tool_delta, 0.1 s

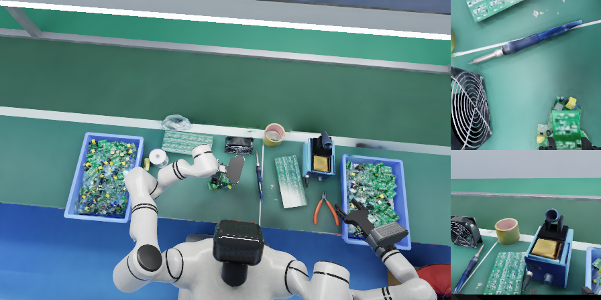R 447 989 115, -27 57 78, 96 8 28, 62. L -12 1080 241, 13 99 6, -28 9 -96, 35. Camera 1166, 1 95 31, 100 -1 0

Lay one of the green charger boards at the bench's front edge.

R500448514514503511500 L501505483496516458465
